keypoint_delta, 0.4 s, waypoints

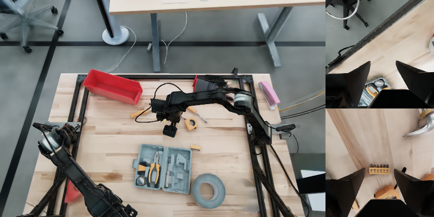R 42 994 390, -1 100 -2, 32 2 95, 65. L -197 937 16, 0 100 0, -83 0 56, 65. Camera 1014, -1 90 43, 100 2 0

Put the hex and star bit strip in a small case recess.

R499508501511501527492500469 L500500500503500497496500502
